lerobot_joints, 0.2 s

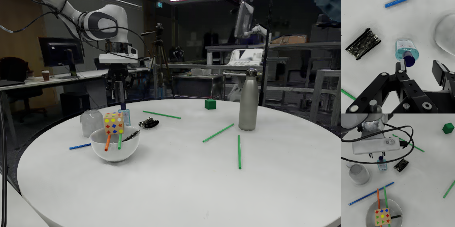R joints 48 28 -37 -109 24 128 -49, 598 160 149, -2 2 -100, -75 66 2, 46. Camera 54 -564 326, 74 61 -28, 63 -78 -2
{"j1.pos": 48.1, "j2.pos": 27.6, "j3.pos": -36.6, "j4.pos": -109.3, "j5.pos": 23.7, "j6.pos": 128.3, "j7.pos": -49.4, "grip.pos": 52}

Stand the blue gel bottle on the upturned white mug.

{"j1.pos": 46.3, "j2.pos": 32.5, "j3.pos": -34.8, "j4.pos": -108.5, "j5.pos": 26.5, "j6.pos": 132.5, "j7.pos": -51.2, "grip.pos": 52}
